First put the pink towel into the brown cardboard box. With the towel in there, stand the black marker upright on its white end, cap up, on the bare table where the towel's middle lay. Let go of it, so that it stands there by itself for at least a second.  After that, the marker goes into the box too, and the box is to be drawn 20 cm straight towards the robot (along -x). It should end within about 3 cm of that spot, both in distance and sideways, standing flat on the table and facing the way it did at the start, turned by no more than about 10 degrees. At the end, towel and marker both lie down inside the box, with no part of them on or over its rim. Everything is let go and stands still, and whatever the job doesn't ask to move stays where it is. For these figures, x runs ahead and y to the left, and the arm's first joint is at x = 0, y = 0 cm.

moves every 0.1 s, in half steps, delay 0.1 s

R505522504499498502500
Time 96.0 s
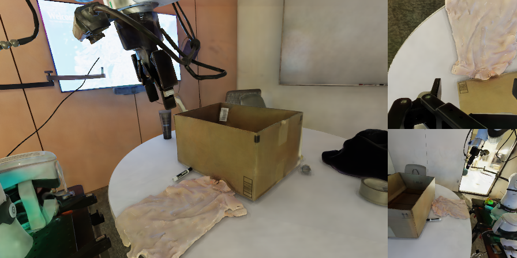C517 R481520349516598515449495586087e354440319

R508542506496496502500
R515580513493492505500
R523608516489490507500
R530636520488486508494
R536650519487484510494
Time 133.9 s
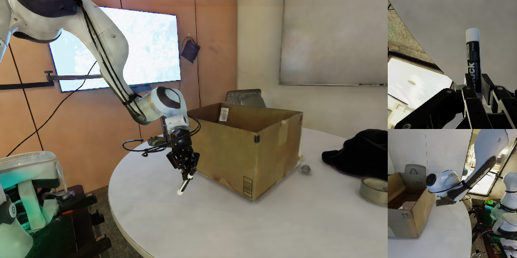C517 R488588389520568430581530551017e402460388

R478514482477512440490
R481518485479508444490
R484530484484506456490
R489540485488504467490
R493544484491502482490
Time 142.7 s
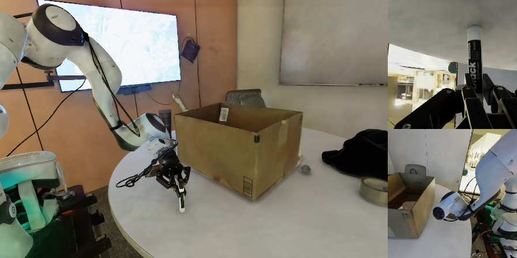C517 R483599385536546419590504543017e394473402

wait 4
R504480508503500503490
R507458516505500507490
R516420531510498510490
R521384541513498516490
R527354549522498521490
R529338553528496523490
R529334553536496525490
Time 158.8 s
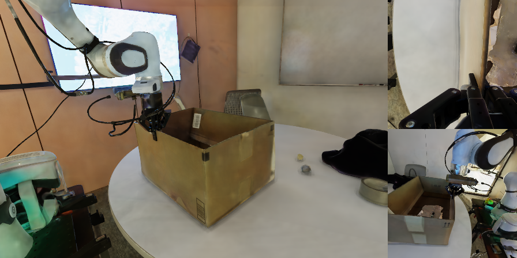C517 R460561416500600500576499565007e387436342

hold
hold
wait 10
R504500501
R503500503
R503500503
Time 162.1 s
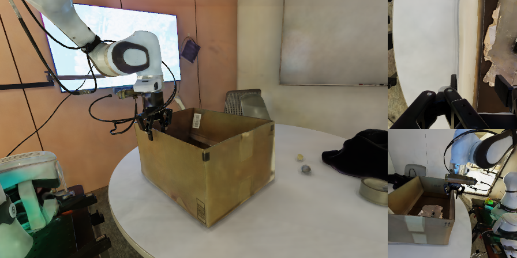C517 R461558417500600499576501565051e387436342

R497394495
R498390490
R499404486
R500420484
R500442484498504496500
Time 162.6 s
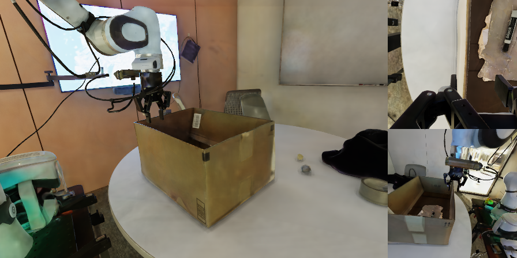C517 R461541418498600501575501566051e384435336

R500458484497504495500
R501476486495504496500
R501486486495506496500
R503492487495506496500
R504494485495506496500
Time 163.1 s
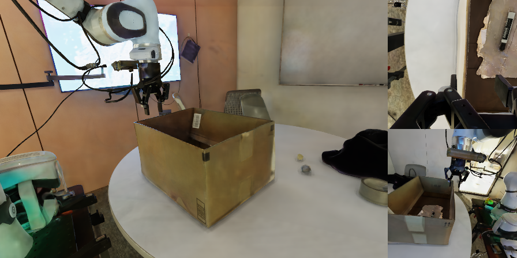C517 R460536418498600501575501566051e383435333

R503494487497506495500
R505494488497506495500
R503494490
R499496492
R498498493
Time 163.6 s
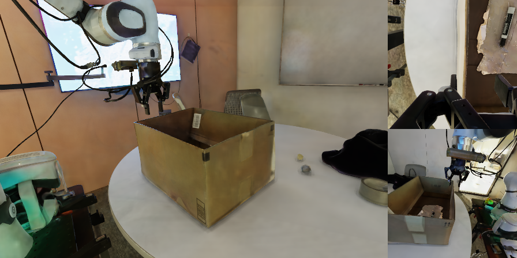C517 R461536417500600499576500565051e382435333

R495500496
R497502497
R496504499
R498504499
hold
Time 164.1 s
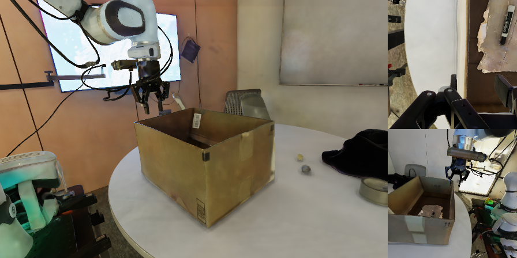C517 R461535416501600499577500564051e382435332

hold
hold
hold
hold
hold
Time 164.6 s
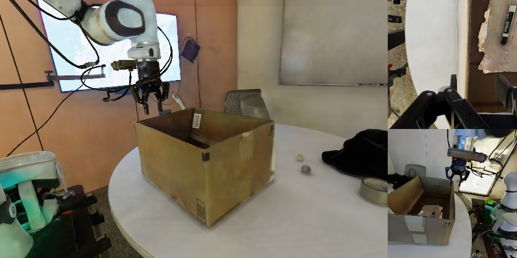C517 R461536416500600499577500564051e382435332

hold
hold
hold
hold
hold
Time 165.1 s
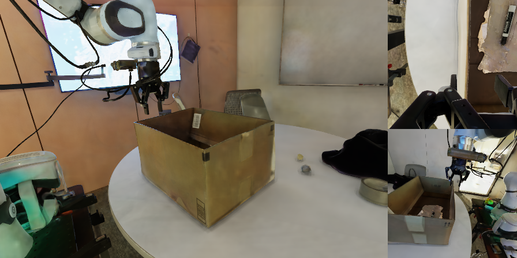C517 R461536416500600499577500564051e382435332

hold
hold
hold
hold
hold
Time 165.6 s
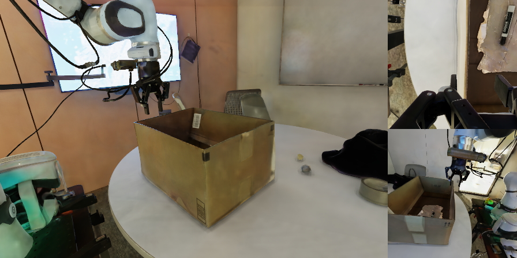C517 R461536416501600500577500564051e382435332

done
